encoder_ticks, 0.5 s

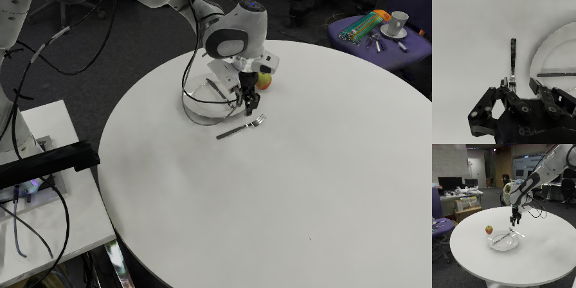R joints -6 37 -3 -100 1 137 -7, 659 -93 91, 0 -1 -100, 3 100 -1, 55. Camera 171 -817 852, 32 60 -73, 88 -47 0
1983,2469,2019,912,2064,3607,1966,55

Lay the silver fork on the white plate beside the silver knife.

1973,2517,2025,915,2070,3654,1950,36
